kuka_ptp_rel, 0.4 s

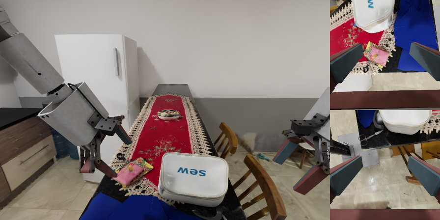R joints 40 41 1 -105 131 92 -15, 370 -256 129, 7 35 -94, 98 -19 0, 78. L joints -39 65 -19 -112 -115 85 9, 416 103 138, 32 -37 -87, -88 21 -41, 78. Torso joints 472. Base. Head 0 19. Camera 98 1 367, 95 0 -32, 0 -100 0

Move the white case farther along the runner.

SET_base({forward 19.3, left -1.2, turn_left 0.00})
